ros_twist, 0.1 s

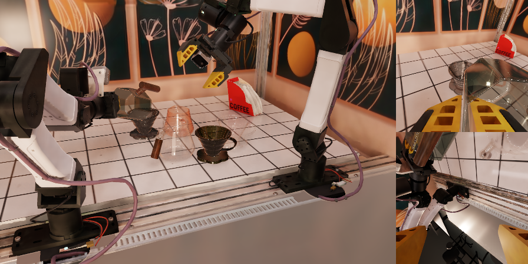R 183 -42 264, -17 71 -68, -15 -70 -70, 81. L 292 158 177, 81 -55 -18, -54 -83 11, 4. Camera -615 256 467, 86 -33 -39, -36 -93 1

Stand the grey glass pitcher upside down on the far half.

right_twist: {linear: {x: 0.111, y: 0.060, z: 0.045}, angular: {x: 0.35, y: 0.55, z: -0.02}}
right_gripper: {position: 0.080}
left_twist: {linear: {x: 0.001, y: -0.002, z: 0.023}, angular: {x: -0.15, y: -0.23, z: -0.06}}
left_gripper: {position: 0.000}
